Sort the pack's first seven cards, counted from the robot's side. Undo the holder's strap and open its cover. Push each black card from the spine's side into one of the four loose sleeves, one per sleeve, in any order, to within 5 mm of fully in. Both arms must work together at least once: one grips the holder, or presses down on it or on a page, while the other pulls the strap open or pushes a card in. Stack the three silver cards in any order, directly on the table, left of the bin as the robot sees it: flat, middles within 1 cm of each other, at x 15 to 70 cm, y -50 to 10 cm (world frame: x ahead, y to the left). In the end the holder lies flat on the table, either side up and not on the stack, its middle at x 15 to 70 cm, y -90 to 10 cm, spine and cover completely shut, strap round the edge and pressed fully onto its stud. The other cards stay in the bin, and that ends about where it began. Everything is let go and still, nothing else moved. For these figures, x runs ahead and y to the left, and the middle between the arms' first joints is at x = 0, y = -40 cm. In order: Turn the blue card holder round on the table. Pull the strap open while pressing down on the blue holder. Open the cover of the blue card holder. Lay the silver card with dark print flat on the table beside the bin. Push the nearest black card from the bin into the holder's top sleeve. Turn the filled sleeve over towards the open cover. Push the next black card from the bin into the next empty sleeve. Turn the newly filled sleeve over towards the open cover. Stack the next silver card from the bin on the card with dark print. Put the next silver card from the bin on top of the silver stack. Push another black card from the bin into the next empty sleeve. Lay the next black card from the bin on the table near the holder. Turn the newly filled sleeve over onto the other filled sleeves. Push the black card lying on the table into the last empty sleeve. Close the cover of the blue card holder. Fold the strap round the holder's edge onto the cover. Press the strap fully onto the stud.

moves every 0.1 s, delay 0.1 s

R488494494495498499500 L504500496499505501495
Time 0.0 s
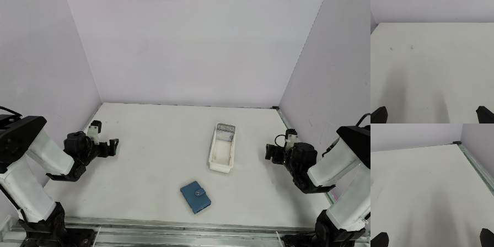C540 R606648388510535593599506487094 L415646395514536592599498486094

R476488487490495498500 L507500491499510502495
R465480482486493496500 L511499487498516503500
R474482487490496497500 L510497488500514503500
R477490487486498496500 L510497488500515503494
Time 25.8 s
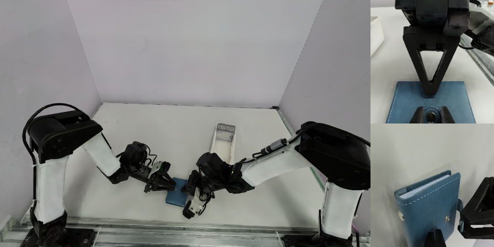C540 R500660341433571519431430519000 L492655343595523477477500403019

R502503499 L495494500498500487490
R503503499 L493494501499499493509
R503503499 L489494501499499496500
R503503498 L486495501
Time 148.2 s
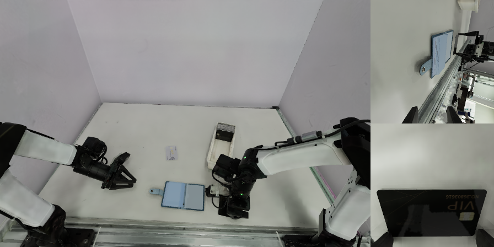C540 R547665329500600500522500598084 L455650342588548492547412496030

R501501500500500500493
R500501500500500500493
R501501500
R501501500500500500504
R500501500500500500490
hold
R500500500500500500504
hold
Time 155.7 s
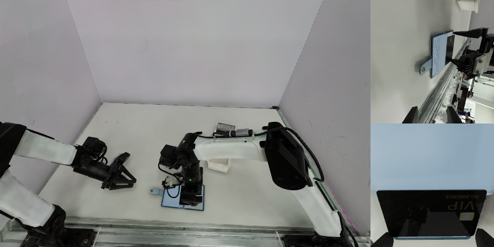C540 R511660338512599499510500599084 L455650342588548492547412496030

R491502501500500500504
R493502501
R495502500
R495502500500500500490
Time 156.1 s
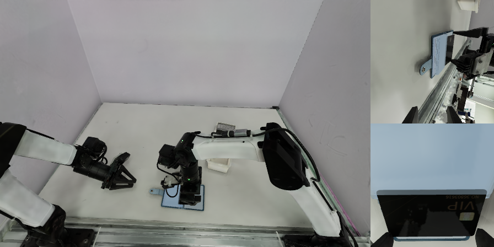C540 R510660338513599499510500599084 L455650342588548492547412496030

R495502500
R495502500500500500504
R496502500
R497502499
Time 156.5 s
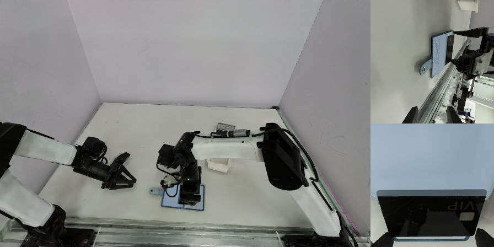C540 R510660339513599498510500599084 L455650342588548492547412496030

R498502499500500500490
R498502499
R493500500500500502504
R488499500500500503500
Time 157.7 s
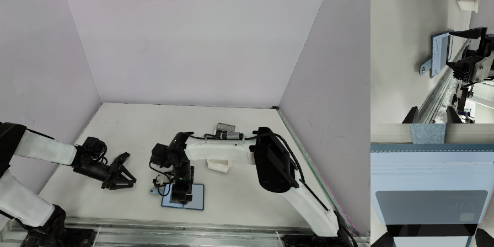C540 R501661340507600499510500599084 L455650342588548492547412496030

R496500499502500524504 L514500499
R495498500502500528500 L529500497
R493497502502499528500 L541502496
R492496501502499526490 L542503500
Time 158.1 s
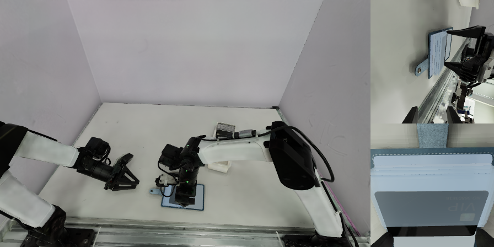C540 R502663339486599502512500599084 L462651339587548487547412496030

R492494501502498522490 L536502510502495500500
R493493501502498520504 L530502514502493500500
R495493502503498519500 L525504513501493500500
R495492502503497518500 L521502511502494500500
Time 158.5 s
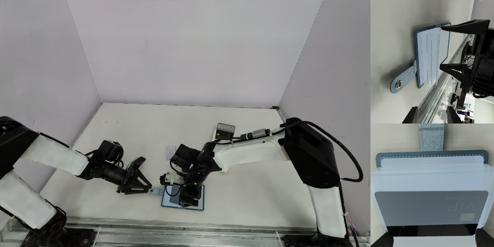C540 R502663339469595503513501599084 L471652338587548487548412496030

R495492501502497516490 L518502509503495500500
R495491502502497513490 L513501509503495500500
R496491501502497513504 L512500508503496500500
R496491500502497514500 L511500508502496500500
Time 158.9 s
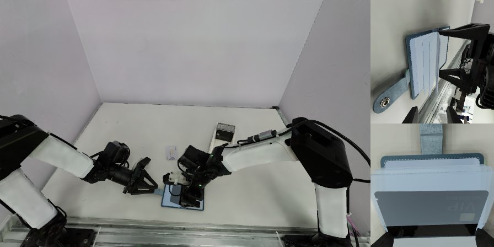C540 R502664339460592505513501599084 L476653339587548489548412497030

R496491500502497516500 L512500507502497500500
R496491500502497516490 L512500507503497499500
R496491500502497515490 L512498508503497499500
R496491500502497512504 L510497510504497499500
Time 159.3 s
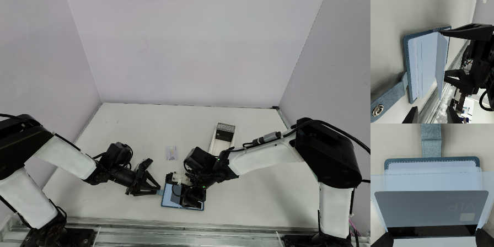C540 R502664339451587506513500599084 L478654338587548488549413498030

R496491500501497509500 L508496510504497499500
R496491500501497506500 L506496510504497499500
R497491500501498505490 L506496510504498499500
R497491500501498505490 L505496509504498499500
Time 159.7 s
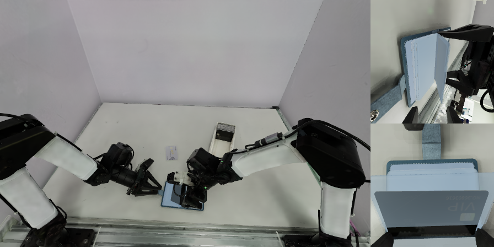C540 R501663339448585506512500599084 L478654338587549489549413498030

R497492500501498505504 L505496509503498499500
R498492500501498504500 L505496508503498499500
R498492500501498503500 L504497506
R499492500500499502490 L502498504
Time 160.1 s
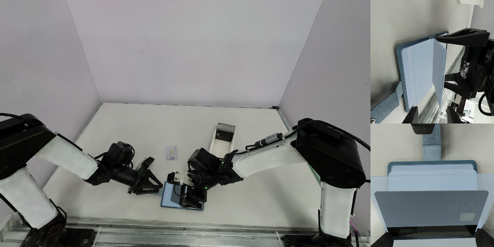C540 R501663339445584506511500599084 L480653340587548491548412496030

R499492500
R499492501500500501504
R500493502
R500494502
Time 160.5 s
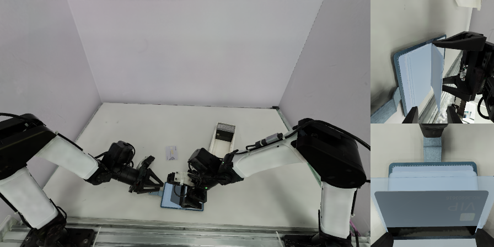C540 R501662338444583505510501600084 L480653340587548492548412496030

R500496502501501500490
R501498502
R501500502501501500504
R500500502
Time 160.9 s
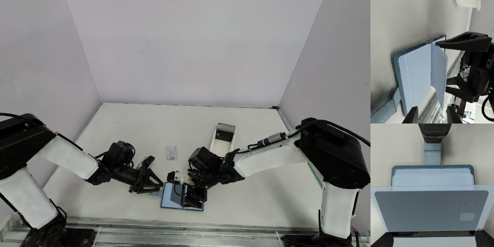C540 R501661338444583505509501600084 L480653340587548492548412496030

R500501502
R500501502501501500490
R500501502
R500500502501501500504
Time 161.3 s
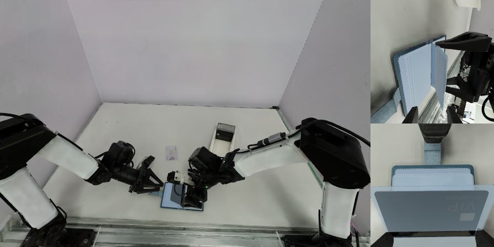C540 R501661338444583505510501600084 L480653340587548492548412496030

R500500502
hold
R500500501500500500490
hold
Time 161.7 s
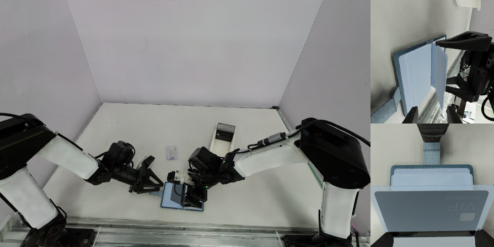C540 R501662338444583505510500600084 L480653340587548492548412496030

R499500500500500500504
hold
R500500501500500500490 L509501498
L519501498
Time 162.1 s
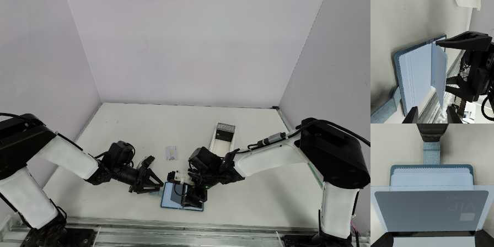C540 R501662338444583506510500599084 L480653340587548492548412496030

R500500500500500500504 L525501498
L528499501
L525499504502497499500
R499500500500500500490 L524501506503496498500
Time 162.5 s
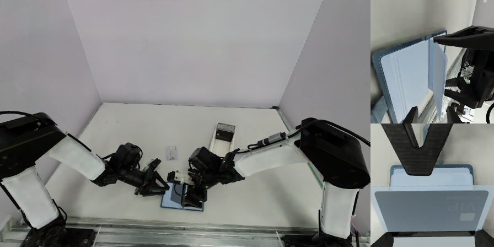C540 R501662338444583506510500599084 L487654338586549488549413497030

L522504506503496498500
R499500500500500500504 L520505506503496498500
L515500507503497498500
R500500500500500500490 L513497507503497497500
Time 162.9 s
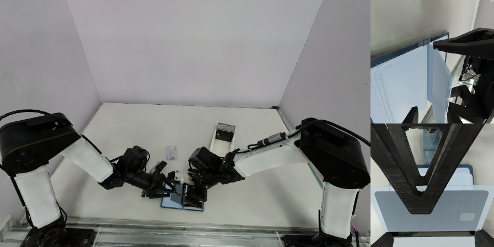C540 R501662338444583506510500599084 L493657337586550489550413498030

L512497507503497497500
R500500500500500500504 L510499505503498498500
L507501504502498499500
R499500500500500500490 L505501505503498498500
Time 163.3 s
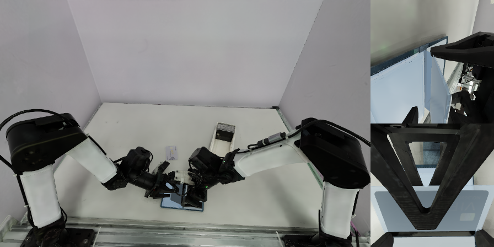C540 R501662338444583506510500599084 L494658338586549490549413497030

L504502505503498498500
R500500500500500500504 L503504504502498498500
L502505503
R499499500 L501505502
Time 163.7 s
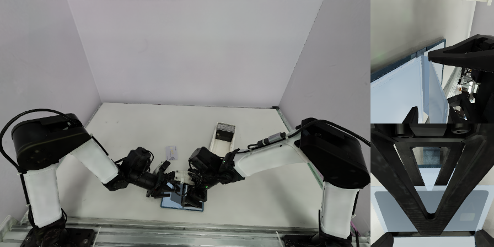C540 R501662338444583506510500599084 L495658339588547491547412496030

R498499500500500500490 L500505501
R497498500 L499505500
R497498501500500500504 L499506500
R497498501 L498505500
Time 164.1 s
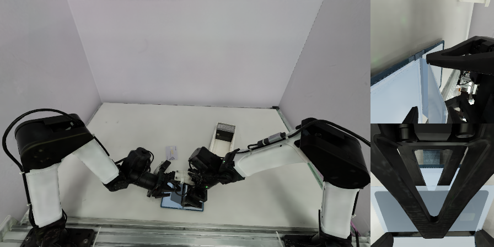C540 R501662338444583506510500599084 L496658339588546491546411496030

R496498501500500500490 L498505499
R496498501 L497505499
R497498501500500500504 L497505499
R497498500 L497505499
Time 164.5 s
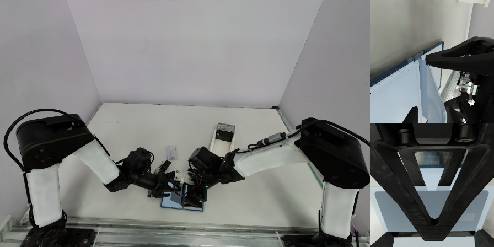C540 R501661338445583506510500599084 L496658339588546492546411496030

R497498500500500500490 L497505499
R497499500 L497505499
R497499500500500501504 L497504499
R498500500 L497504499
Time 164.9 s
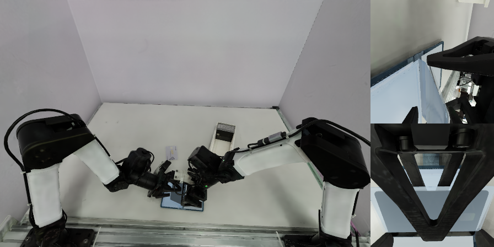C540 R501661339445583505510500599084 L496658339588546492546411496030

R498500501500500501490 L497504498
R498500501 L497504498
R498500500500500501504 L497504498
R498500500 L497504499
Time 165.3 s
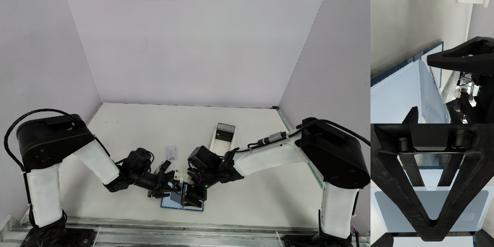C540 R501661339445583505510500599084 L496658339588546492546411495030

R498500500500500501490 L497504499
L497504498
R498500500500500501504 L498504499
L497504499
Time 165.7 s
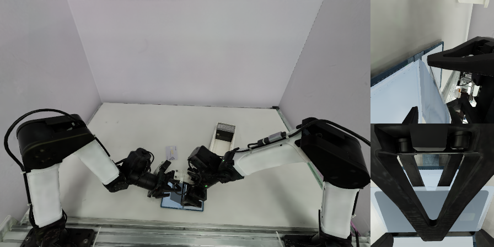C540 R501661339445583506510500599084 L496658339588546492546411495030

R499500500500500501490 L498504499
L498504498
R499500500500500500504 L498504498
L498504499
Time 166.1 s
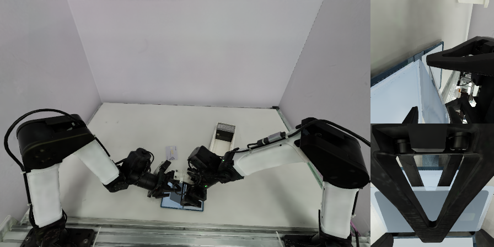C540 R500661339445583506510500599084 L496658339588546492546411495030

L498504499
R500500500500500500490 L497504499
R500499500 L497504499
R500499500500500500504 L498500498
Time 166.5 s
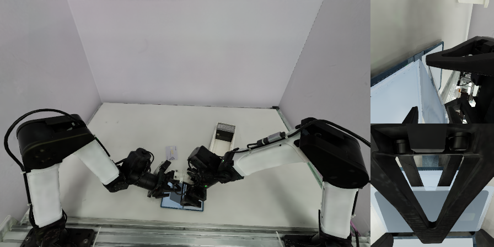C540 R500661339445583506510500599084 L496658339588546492546411495030

L498497498
R500500500500500500490 L493494499499500503500
L488491499499500504500
R500500500500500500504 L489490499499501503492
